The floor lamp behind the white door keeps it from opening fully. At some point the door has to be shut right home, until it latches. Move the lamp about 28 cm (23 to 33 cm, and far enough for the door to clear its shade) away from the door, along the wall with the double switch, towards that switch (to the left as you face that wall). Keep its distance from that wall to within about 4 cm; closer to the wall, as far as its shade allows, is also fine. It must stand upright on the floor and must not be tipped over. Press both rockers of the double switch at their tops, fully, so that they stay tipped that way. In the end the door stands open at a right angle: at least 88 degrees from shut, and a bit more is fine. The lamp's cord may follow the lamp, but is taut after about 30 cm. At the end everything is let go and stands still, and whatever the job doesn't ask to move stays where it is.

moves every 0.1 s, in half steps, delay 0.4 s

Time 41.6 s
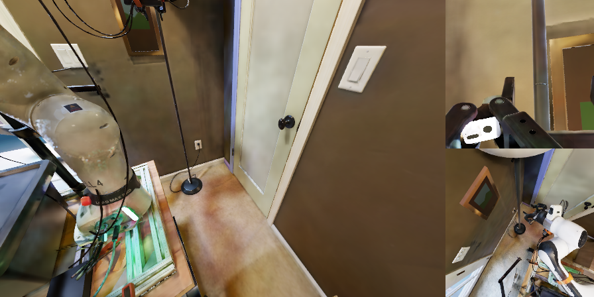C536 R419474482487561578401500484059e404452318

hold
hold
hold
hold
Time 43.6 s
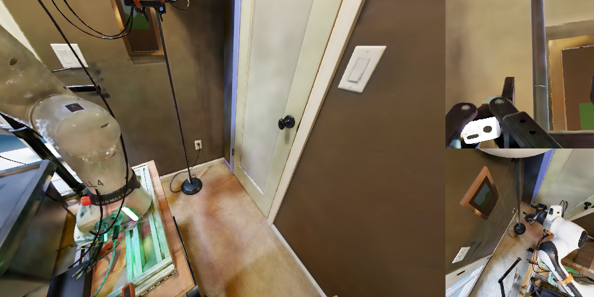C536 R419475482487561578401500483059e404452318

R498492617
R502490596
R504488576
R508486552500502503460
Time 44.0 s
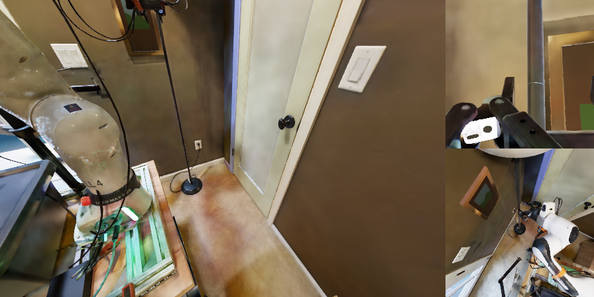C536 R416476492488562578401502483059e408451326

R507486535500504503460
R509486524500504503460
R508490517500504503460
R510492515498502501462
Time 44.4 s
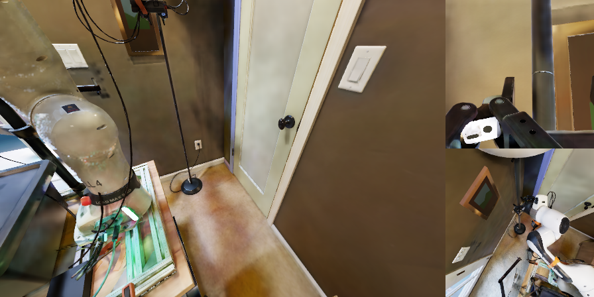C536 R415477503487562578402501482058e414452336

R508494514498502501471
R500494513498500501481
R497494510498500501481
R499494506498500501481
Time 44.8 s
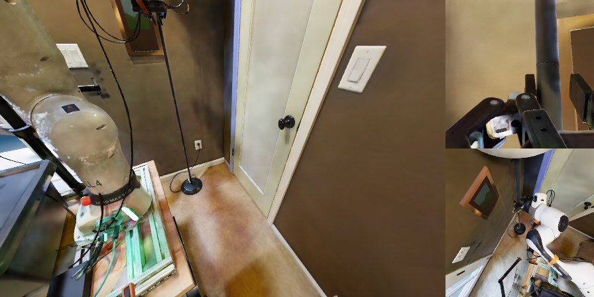C536 R415476505487561578401501483024e415452338

R500496503
R500496500
R499496498
R500496497
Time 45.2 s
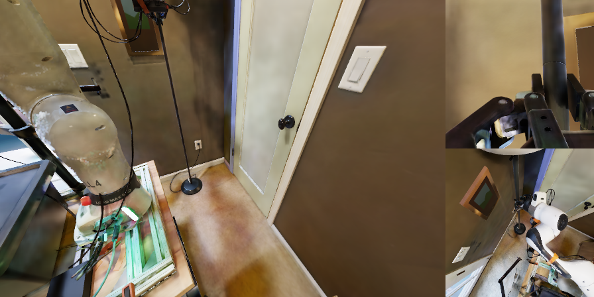C536 R416475506488562578401501484019e416452340

R500480497
R500466497
R500466497
R500464500
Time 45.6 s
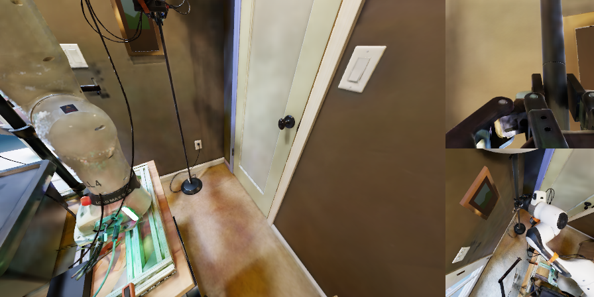C536 R416475507487562577401500484019e416452341

R502464503507500499490
R502464503507500499490
R502464503507500499490
R502464503507500499490
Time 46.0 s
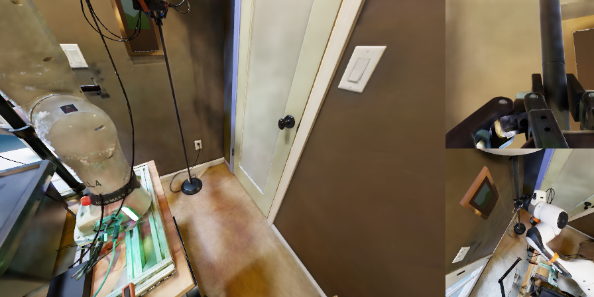C536 R416476506487564576401499484019e417452341

R502464503507500499490
R502464503507500499490
R502464503509500498490
R502464503509500498490
R502464503509500498490
R502466503509500498490
R502466503507500499490
R502466503507500499490
R502466503507500499490
R502468503507500499490
R502468503507500499490
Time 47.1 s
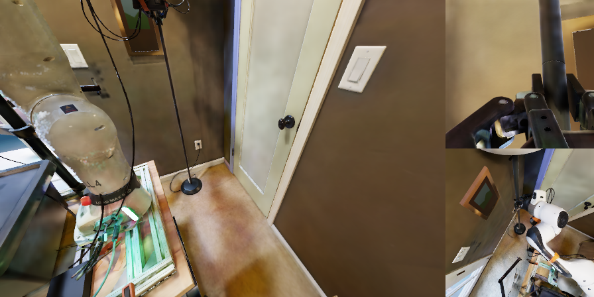C536 R416475506487564575401499484019e417452341

R502468503507500499490
R502468503507500499490
R502468503507500499490
R502468503507500499490
R502468503507500499490
R497464500507500499490
R493460498507500499490
R485456494507502499490
R478452492507502499490
R472448487509502498490
R468444482507504499490
R461440477508506501490
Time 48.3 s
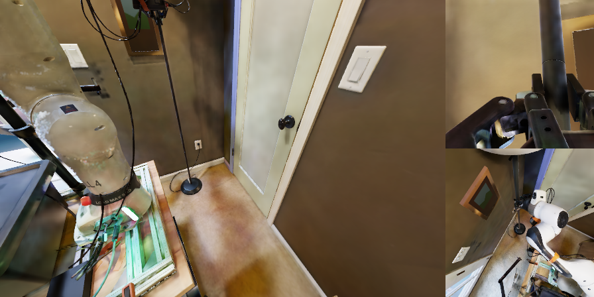C536 R416475506487564575401499484019e417452341

R459438474508506501490
R455436469510506500490
R500500500500500500490
R500500500
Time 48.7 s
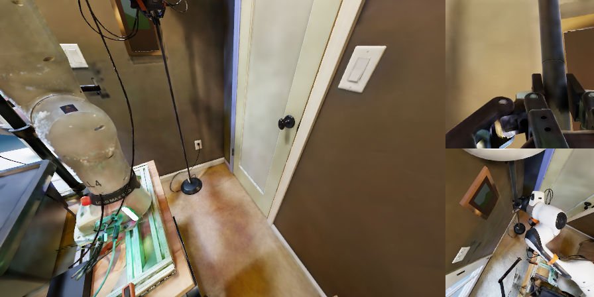C536 R412475506486565575402499482019e416452341

R496500498
R495500497
R495500497
R500502500502504499490
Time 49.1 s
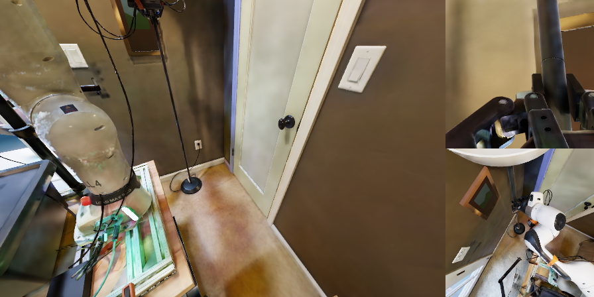C536 R410475505486565574402498482019e416452340

R505504503503506498490
R517508509506514498490
R530512515509520498490
R531512516509520498490
R527514514509518498490
R517514509507512499490
R512514506507508499490
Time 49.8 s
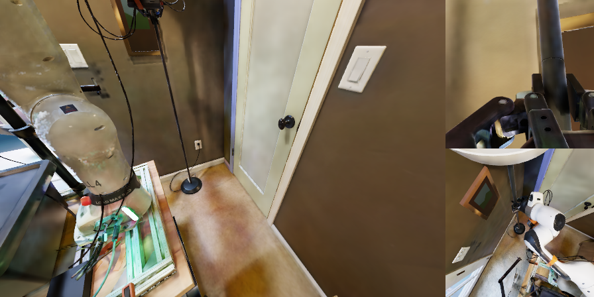C536 R411475506488565575401499485019e416452341

R507514502506506498540
R507514502504506499540
R507516499503504498540
R507562489489502499540
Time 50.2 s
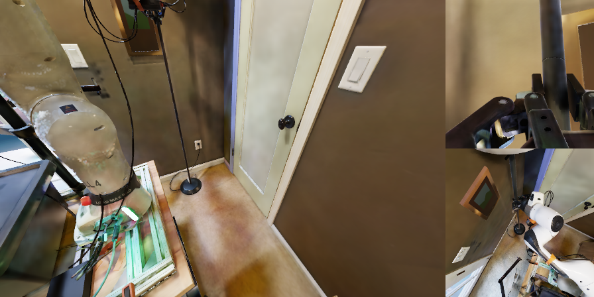C536 R414475507493563577400499492019e416452341

R508590491484502500532
R508592494484502500523
R503574495487500500514
R500546497492500499506
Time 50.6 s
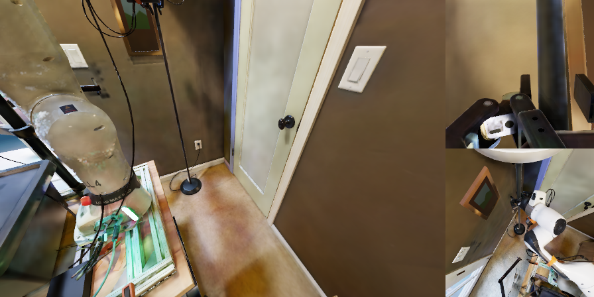C536 R414465509495556582400500493040e416452341

R499518498
hold
R499494498
R500492500
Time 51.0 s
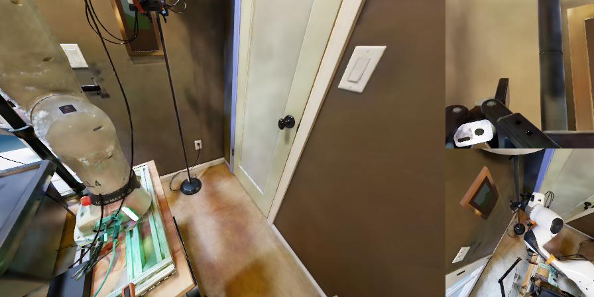C536 R415475508495561579400500494068e416452341

R500492500
R500492500
R500494500
R500494500
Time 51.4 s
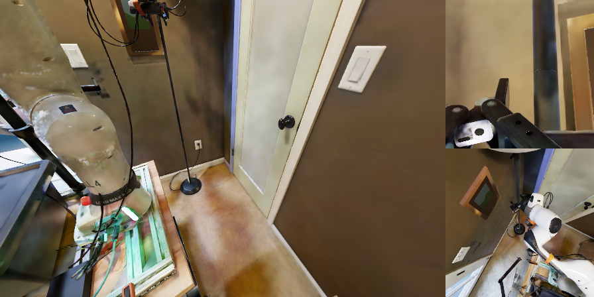C536 R415477508496562578400500494068e416452341

hold
hold
hold
hold
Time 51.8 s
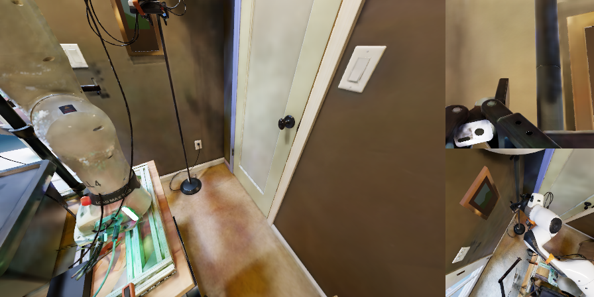C536 R415477508496562578400500494068e416452341

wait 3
R499500496
R499498493
R498494488
R499492486501500502500
R499494486500500503460
R500498487500500503460
R501502489498500501460
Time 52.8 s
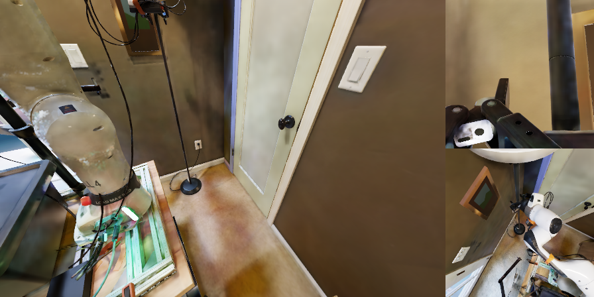C536 R415476508496562579400501494068e416452341

R501506489498500501460
R501508489498500501460
R501508489498500501463
R501506489498500501472
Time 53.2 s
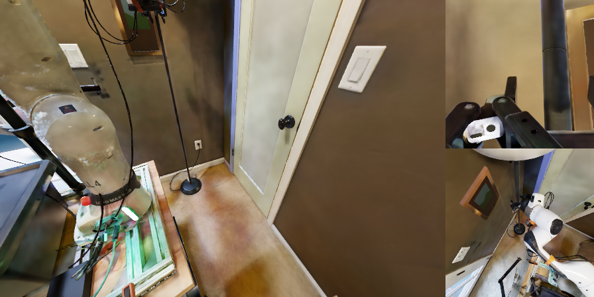C536 R415474507496561579400501494051e416452340

R498506491498498501481
R498506494497498500482
R496506495499498498482
R498506497
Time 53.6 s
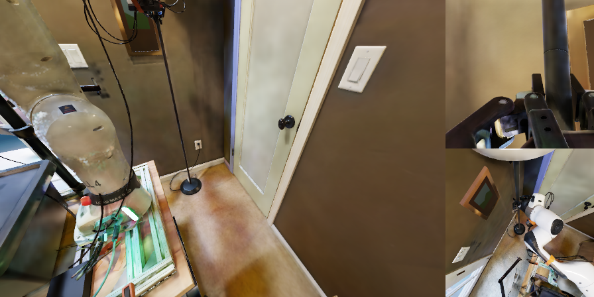C536 R415474507496561579400500495018e415452340

R499506498
R499506498
R497506500
R498490501
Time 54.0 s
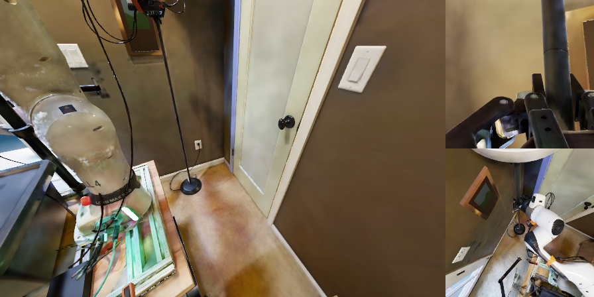C536 R415474506495561579400499495018e415452339

R498476501
R498476501
R498476501
R501476504
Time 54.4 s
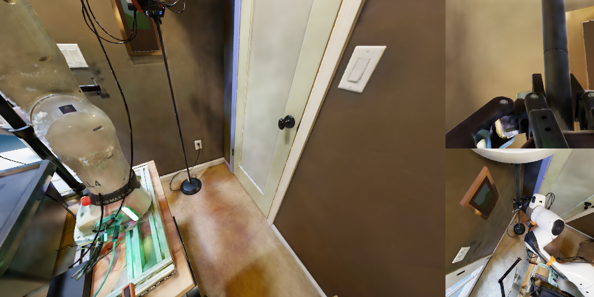C536 R415474506496561579400500495018e415452339

R502476506
R501476507
R501476507
R501476507
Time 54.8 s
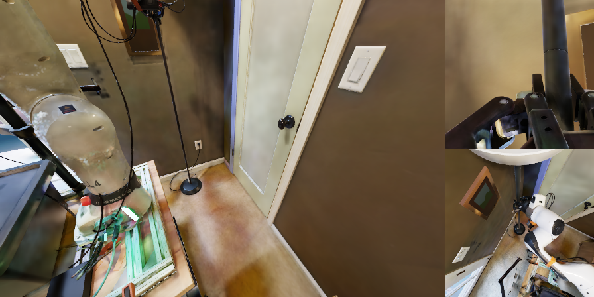C536 R415474505495562578400500494018e414452338

R502476509
R502476509
R500476510
R500476510
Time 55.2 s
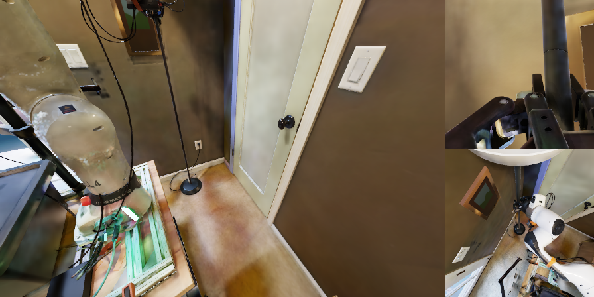C536 R415474505495563578400500494018e414452338

R500476510
R501474507
R499474506
R500474503
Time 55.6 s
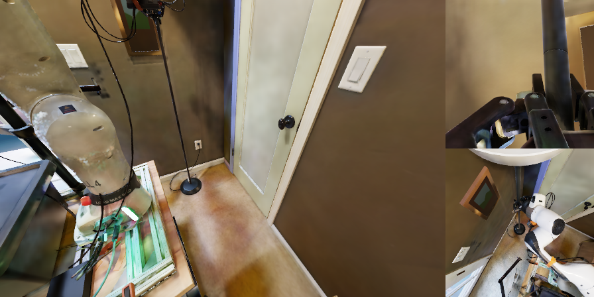C536 R415474505495563577400500494018e415452339

R496470501
R492466496
R485462494
R481458489
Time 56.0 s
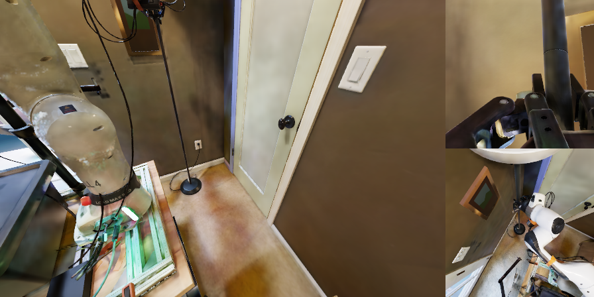C536 R415474506495563577400500493018e415452339

R476456486506502501490
R471452482506504501490
R464448477507504502490
R459444474507506502490
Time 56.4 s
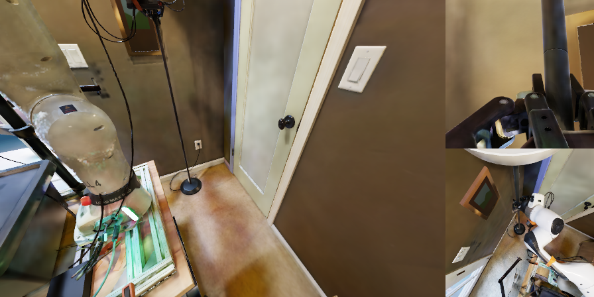C536 R414474506495563577400500493018e415452339

R454440470508506504490
R451438467508506504490
R500500500500500500490
R500500500
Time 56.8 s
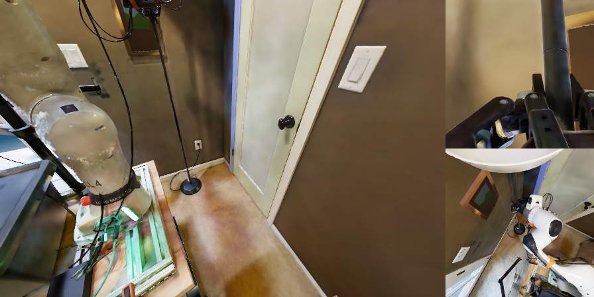C536 R410474504494565576400501492018e414452339

R516502508
R515502506
R509502505
R504502505
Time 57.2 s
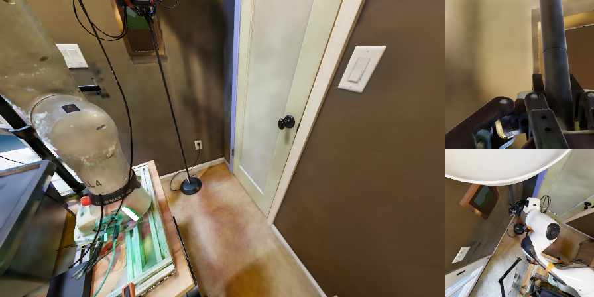C536 R406474503494565575400501490018e413452338

hold
hold
R504504505
R509504505
